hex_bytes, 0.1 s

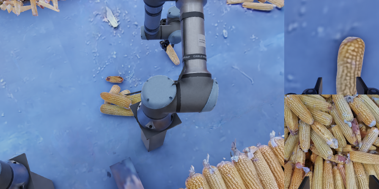R -385 567 -236, 20 89 -42, -90 -1 -45, 87. L 172 1319 989, 0 100 0, 86 0 51, 54. Camera 1410, 0 90 44, 100 0 0

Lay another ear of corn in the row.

8008008008008008000008008008008007FF80957B
